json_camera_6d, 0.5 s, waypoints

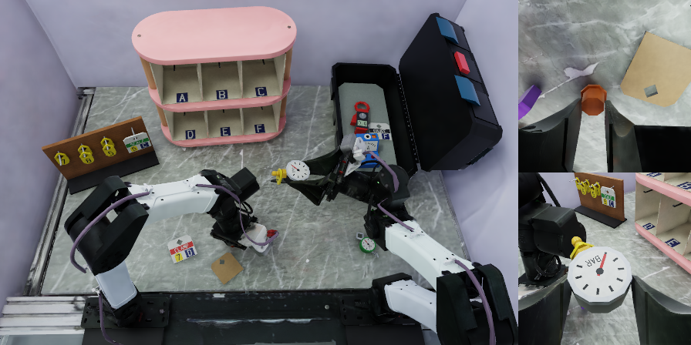R 90 1 848, -92 -39 11, 37 -72 58, 54. L -67 177 982, 27 66 70, -51 71 -48, 19. Camera 961, 2 -52 -85
{"right": {"position": [0.090, 0.001, 0.848], "rotation": [0.147, -0.571, -0.808, 0.373, -0.725, 0.580], "gripper": 0.054}, "left": {"position": [-0.067, 0.177, 0.982], "rotation": [0.816, 0.233, -0.529, -0.513, 0.713, -0.478], "gripper": 0.019}}

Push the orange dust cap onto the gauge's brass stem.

{"right": {"position": [0.090, 0.001, 0.848], "rotation": [0.140, -0.574, -0.807, 0.371, -0.725, 0.580], "gripper": 0.013}, "left": {"position": [-0.044, 0.137, 0.900], "rotation": [0.680, -0.268, -0.682, -0.236, 0.801, -0.550], "gripper": 0.000}}
